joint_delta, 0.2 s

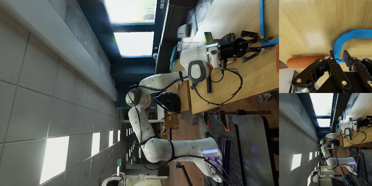R joints 23 65 -40 -120 23 172 74, 481 -314 23, -7 -52 -85, 99 -14 1, 27. Camera 193 -828 516, 18 98 4, 0 4 -100

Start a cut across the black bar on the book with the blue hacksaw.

R506514494504500500508514
